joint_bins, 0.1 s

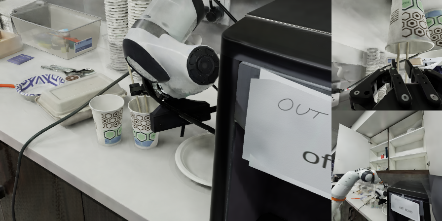R joints -32 29 31 -121 79 141 -138, 631 117 146, 39 75 -54, -88 47 0, 25. Camera -67 -542 636, 66 57 -50, 65 -76 0

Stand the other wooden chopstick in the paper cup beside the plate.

129 124 127 126 125 130 132 73
